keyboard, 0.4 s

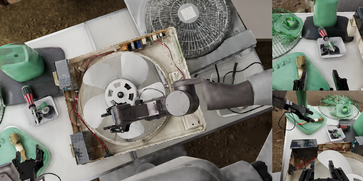R -91 829 75, -83 54 -16, -21 -4 98, 31. L -358 907 -18, -28 54 79, 94 -1 33, 60. Camera 1017, 0 98 21, 100 0 0

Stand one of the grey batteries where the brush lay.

R> d34 r3 s24 q1 j6 x1 L> d40 r8 s10 i7 e5 j3
